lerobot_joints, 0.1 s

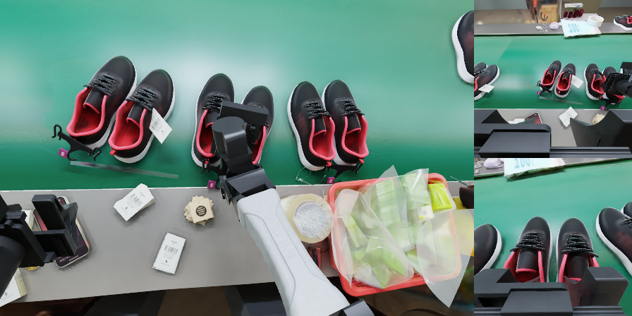R joints 17 121 82 -7 18 20, 505 -94 34, 72 -11 -69, -16 -99 -2, 44. L joints 0 72 73 -42 -1 1, 338 213 240, 76 2 -65, 0 -100 -2, 74. Camera 339 -8 661, 18 -16 -97, -3 -99 16
{"right_j1.pos": 17.1, "right_j2.pos": 120.7, "right_j3.pos": 81.6, "right_j4.pos": -7.5, "right_j5.pos": 18.4, "right_j6.pos": 19.9, "right_grip.pos": 60, "left_j1.pos": 0.0, "left_j2.pos": 71.9, "left_j3.pos": 72.5, "left_j4.pos": -41.5, "left_j5.pos": -1.0, "left_j6.pos": 0.8, "left_grip.pos": 99}

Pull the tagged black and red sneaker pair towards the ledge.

{"right_j1.pos": 17.1, "right_j2.pos": 120.2, "right_j3.pos": 82.0, "right_j4.pos": -9.5, "right_j5.pos": 18.9, "right_j6.pos": 19.4, "right_grip.pos": 41, "left_j1.pos": 0.0, "left_j2.pos": 71.9, "left_j3.pos": 72.5, "left_j4.pos": -41.5, "left_j5.pos": -1.0, "left_j6.pos": 0.8, "left_grip.pos": 100}
